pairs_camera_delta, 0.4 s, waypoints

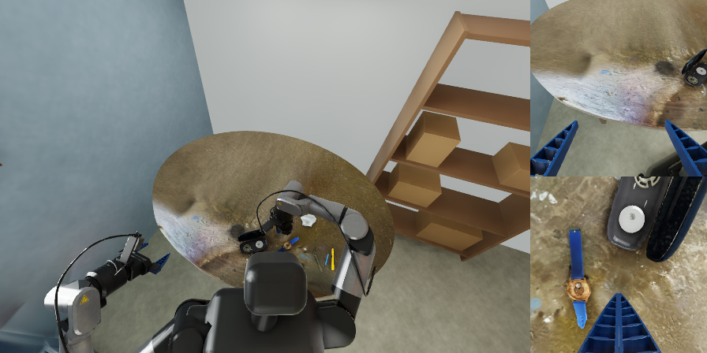R 65 263 1059, -11 69 72, -61 -62 50, 0. L -414 282 840, 32 -18 93, 92 29 -26, 101. Camera 1039, 0 -64 -77

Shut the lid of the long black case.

R: position x=-76 y=-40 z=+18 rotation rx=-2.9 ry=+5.8 rz=+14.2
